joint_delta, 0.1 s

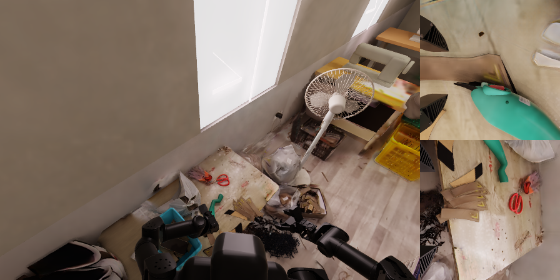R joints 15 -89 19 -119 -65 10 5, 411 -296 234, 57 47 -67, 64 -77 0, 88. L joints -47 34 -89 -93 140 -5 69, 352 95 37, 1 -1 -100, 49 -87 1, 57. Camera -62 69 1410, 66 4 -75, 6 -100 0

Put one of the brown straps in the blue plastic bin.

R500500500500500500500499 L500496497512501515494499
